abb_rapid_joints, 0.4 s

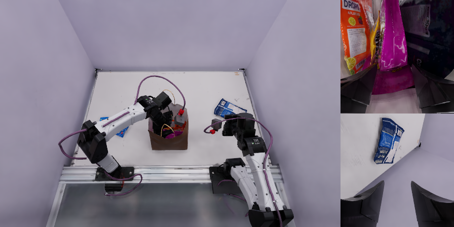R joints 4 34 38 -44 3 -87, 230 -332 200, 76 0 -65, 65 0 76, 55. L joints -46 93 78 -62 23 38, 186 46 153, -13 -43 -89, -99 -2 15, 73. Camera -163 14 969, 49 -1 -87, -1 -100 1
T_ROB_R: MoveAbsJ [4.5,34.2,38.4,-44.3,3.5,-86.5], vmax, fine, tool0;
T_ROB_R: g_MoveTo 55.4;
T_ROB_L: MoveAbsJ [-46.2,92.5,78.1,-61.7,22.7,37.9], vmax, fine, tool0;
T_ROB_L: g_MoveTo 72.8;

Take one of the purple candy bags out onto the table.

T_ROB_R: g_MoveTo 55.5;
T_ROB_L: MoveAbsJ [-47.0,93.0,74.3,-56.7,20.8,37.4], vmax, fine, tool0;
